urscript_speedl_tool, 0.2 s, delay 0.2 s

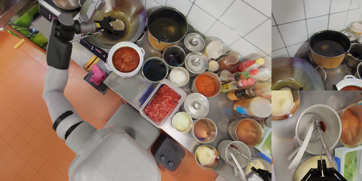R 586 789 -265, 11 92 38, 61 -36 71, 2. L -97 704 459, 72 57 40, 48 1 -88, 70. Camera 1187, 0 99 16, 100 0 0

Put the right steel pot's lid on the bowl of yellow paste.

speedl(in_tool([0.003, 0.001, 0.001, -0.03, 0.04, -0.02]), a=5) # right
rq_move(196) # right
speedl(in_tool([0.000, 0.000, 0.000, 0.00, 0.00, 0.00]), a=5) # left
rq_move(0) # left
